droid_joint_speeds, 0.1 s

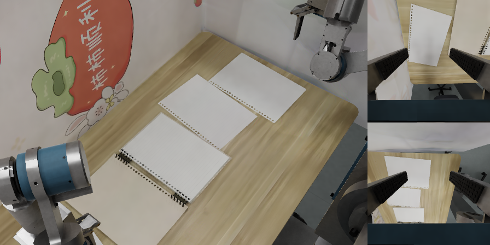R joints 149 -107 -57 -114 -73 140 16, 338 -407 201, -1 -2 -100, -100 -3 1, 93. L joints -124 -79 108 -116 -32 140 -37, 421 401 161, 2 -3 -100, 1 -100 3, 92. Camera 93 473 953, 38 -48 -79, -79 -62 0

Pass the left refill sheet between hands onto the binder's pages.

[0.00, 0.00, 0.00, 0.00, 0.00, 0.00, 0.00, 0.01, 0.08, -0.06, -0.01, 0.02, 0.14, -0.14, 0.18, 0.02]
